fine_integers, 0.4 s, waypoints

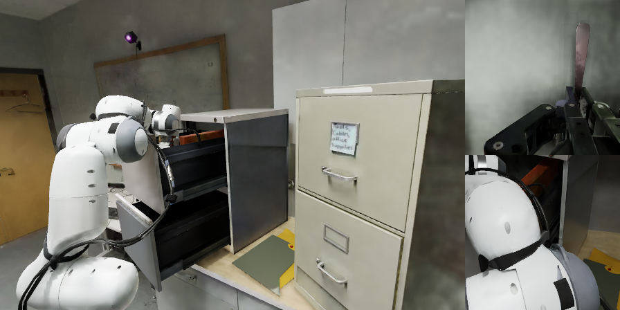R 531 316 395, -17 11 -98, -5 99 12, 6. Camera -184 -539 760, 81 53 -24, 54 -84 -5
53112,31630,39486,827,-29658,-1771,585

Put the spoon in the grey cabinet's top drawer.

52924,31726,39586,812,-29608,-1996,0
